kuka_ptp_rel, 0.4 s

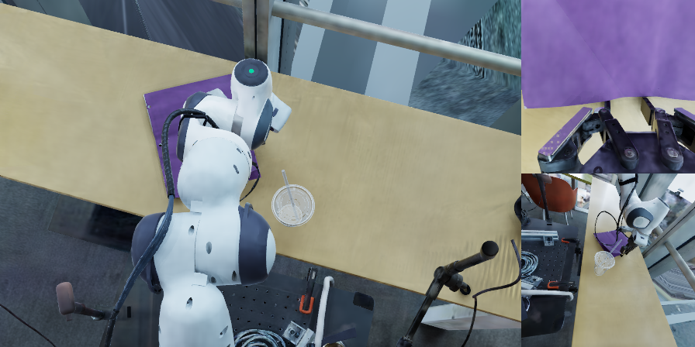R joints 20 48 -10 -95 12 142 63, 663 124 11, 0 0 -100, 86 51 0, 48. Camera 177 -35 1422, 26 7 -96, 28 -96 0

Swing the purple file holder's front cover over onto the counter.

PTP_REL {A1 1.20, A2 -0.11, A3 -0.08, A4 -0.38, A5 -0.08, A6 0.67, A7 1.43}
GRIP(48.6)
